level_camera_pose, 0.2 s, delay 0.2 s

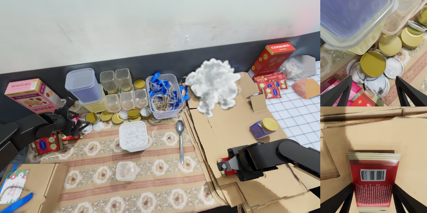R 288 590 80, -1 100 0, -18 0 98, 62. L -341 562 262, 34 79 51, 83 0 -56, 70. Base. Camera 629, 0 86 50, 100 0 0
R572647270499600500482500598062 L415641315534579551583500444070 B500500500

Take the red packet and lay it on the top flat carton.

R572649270499600500482500598080 L415641316534579551583500444069
